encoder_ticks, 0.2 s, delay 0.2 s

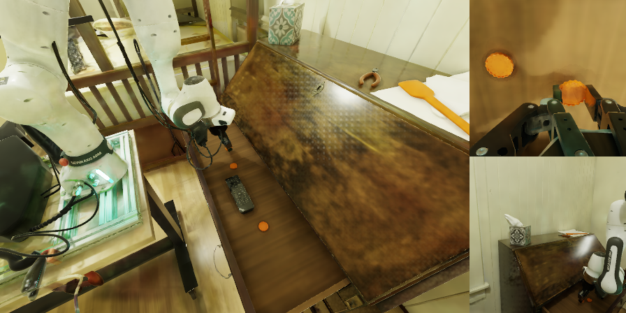R joints -1 34 -5 -146 -13 195 11, 467 -27 -55, 22 -2 -97, 4 100 -1, 30. Camera 261 -635 536, 25 65 -72, 89 -44 -9
2038,2438,1990,386,1902,4269,2172,30

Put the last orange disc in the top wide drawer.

2052,2489,1987,411,1918,4309,2180,0
